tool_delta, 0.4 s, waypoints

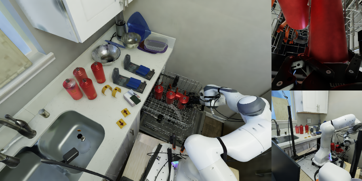R 443 1099 642, -73 59 35, -32 15 -94, 88. Camera 878, 0 83 56, 100 0 0

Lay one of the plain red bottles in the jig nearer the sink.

R499501497500500500500
